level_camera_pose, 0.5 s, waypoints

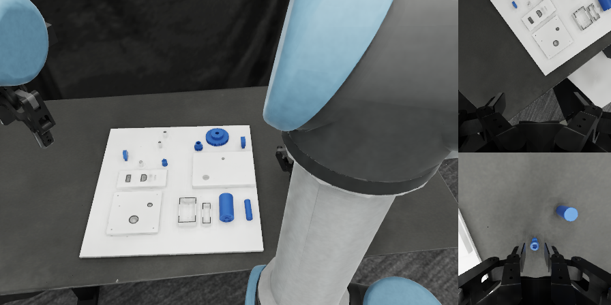R 168 676 542, -1 100 -1, 98 1 -22, 26. L -312 405 420, 0 100 2, 84 1 -54, 85. Camera 726, 0 74 68, 100 0 0
R542669386499600499598501478026 L422601355500600502584501446085

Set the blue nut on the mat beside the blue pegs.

R542667386500600500598500478026
